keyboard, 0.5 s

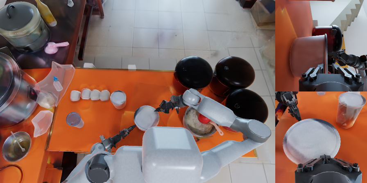R 121 1165 359, -63 77 -6, -11 -1 99, 0. L -24 1170 253, 81 0 58, 1 -100 0, 26. Camera 1290, 0 92 40, 100 0 0

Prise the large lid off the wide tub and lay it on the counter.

L> d1 w1 x1
